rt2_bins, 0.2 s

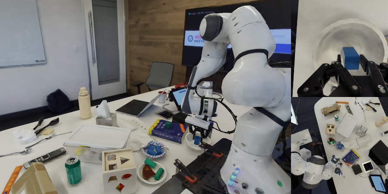R 338 -307 51, 0 0 -100, 99 17 0, 46. Camera -98 565 661, 69 -64 -34, -67 -74 2

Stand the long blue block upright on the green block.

0 128 128 128 128 128 128 240
